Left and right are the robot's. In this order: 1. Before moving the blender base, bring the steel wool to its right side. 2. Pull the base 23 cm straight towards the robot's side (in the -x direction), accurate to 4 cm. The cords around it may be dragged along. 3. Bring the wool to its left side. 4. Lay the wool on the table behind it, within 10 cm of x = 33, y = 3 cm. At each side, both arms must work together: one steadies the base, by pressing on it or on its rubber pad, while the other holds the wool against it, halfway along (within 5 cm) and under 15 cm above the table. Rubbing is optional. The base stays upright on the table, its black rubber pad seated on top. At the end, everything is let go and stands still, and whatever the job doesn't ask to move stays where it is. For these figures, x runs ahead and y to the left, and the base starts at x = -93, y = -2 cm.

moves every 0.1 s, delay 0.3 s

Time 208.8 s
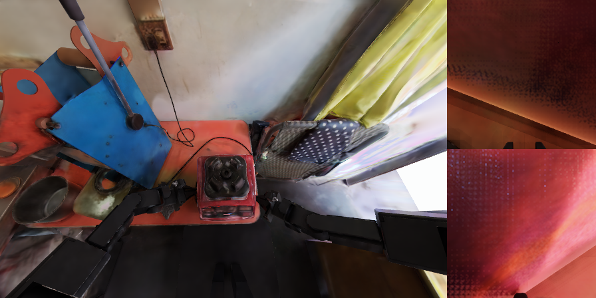C560 R533651279428547551557498582000e625579248 L475655286578553533544491411013e407593212

R524468488497509496500 L487488497498489506507
R524469489497509496500 L487490495498489506515
R525468490496510495500 L484491494497488507515
R523469489497509495500 L484492493497489506508
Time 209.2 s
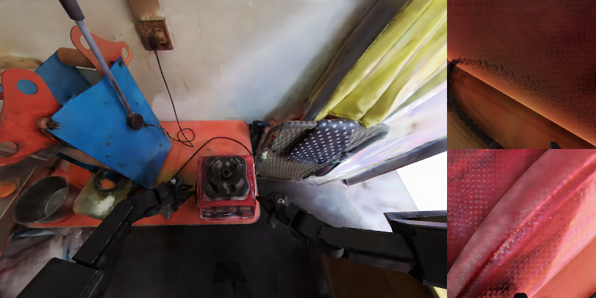C560 R534638275435550558567501574000e629576243 L473650286568560542557492418026e408593202

R520469490497510495500 L483494491497489506517
R517468488495511495500 L479495491497488507517
R513471487496509496500 L481496490497489506510
R498475487495509497500 L476499486497489506520
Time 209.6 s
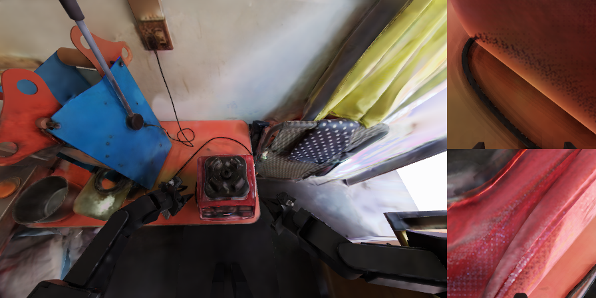C560 R537625272447555565577501563000e632574238 L468647283555568549571493430047e412592193

R487479488494511496500 L468502482496488508519
R475481488495508503500 L470504482496490507511
R470488488494507503500e462538487 L471506483498493505515
R480495493495508497500 L469507484499495504514
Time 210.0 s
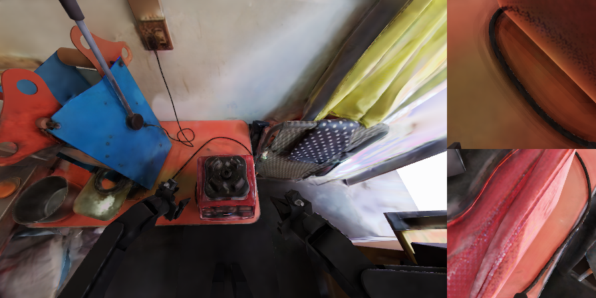C560 R539615270461560570585495552000e629578236 L463647279544573553580495440069e414590185

R473497496496508501500 L466511481497496505507
R488502499498505499500 L473509487497497505500
R495509499498503498500 L473509490498498505512
R498511500498502497500 L474509490498498504512
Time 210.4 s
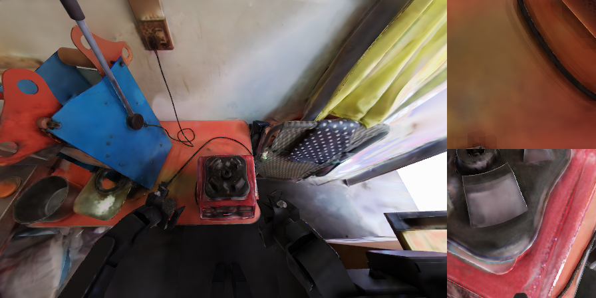C560 R527608267466563570590501543000e614593232 L456648273537575555585496447087e415586178

R494509500 L472512486496498505507
R496508500 L474510488497498505500
R498508500 L477508491498498504500
R499508499 L478507491498498504500
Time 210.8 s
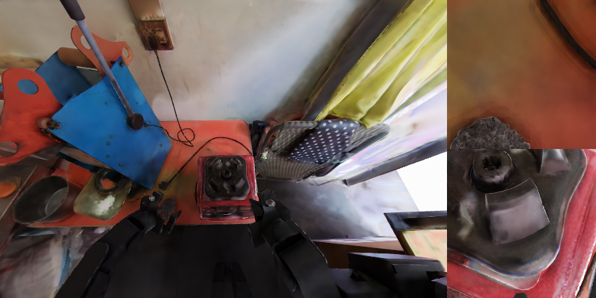C560 R522608267468563570591502541000e606598230 L451650270535575555586497449098e413584175

R499507500 L478507491497498504500
R499508499 L478507491497499504500
R500508499 L478507492498499504500
R501507499 L479506493498499504500
